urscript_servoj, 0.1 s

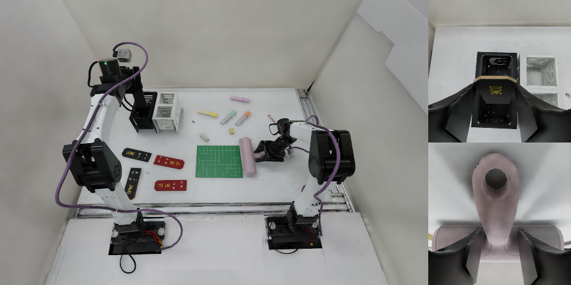R joints -1 107 62 -47 -20 88, 309 -217 23, -1 35 -94, -100 -2 1, 42. L joints 2 109 104 -23 5 3, 551 328 268, 88 -2 -47, -3 -100 -2, 49. Camera -110 19 852, 52 -3 -85, -4 -100 0
servoj([-0.0255, 1.8730, 1.0897, -0.8145, -0.3512, 1.5396]) # right
rq_move(133) # right
servoj([0.0324, 1.8973, 1.8199, -0.4095, 0.0805, 0.0578]) # left
rq_move(113) # left

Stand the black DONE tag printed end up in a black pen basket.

servoj([-0.0255, 1.8810, 1.0960, -0.8121, -0.3508, 1.5395]) # right
rq_move(255) # right
servoj([0.0460, 1.9057, 1.7840, -0.3746, 0.0995, 0.0689]) # left
rq_move(144) # left
